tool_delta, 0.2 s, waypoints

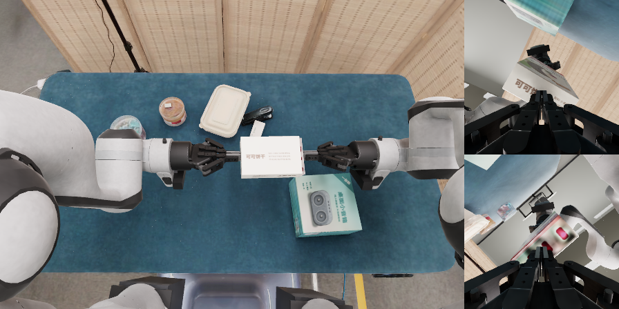R 207 645 256, -100 4 1, -3 -65 -76, 1. L 8 639 251, 100 1 0, 0 45 89, 1. Camera 847, 1 93 37, 100 -1 0

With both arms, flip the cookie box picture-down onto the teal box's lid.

R518517465497514507499 L514489543502518494499
